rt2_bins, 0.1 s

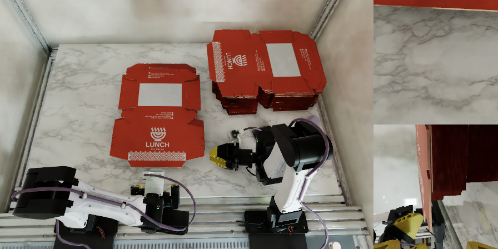R 209 -104 68, 10 98 -14, -1 -14 -99, 37. L 99 83 71, 69 1 -72, 1 -100 0, 93. Camera -136 0 967, 46 -1 -89, 0 -100 2

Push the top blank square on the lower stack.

0 133 123 124 119 136 113 131 134 125 125 127 141 121 0
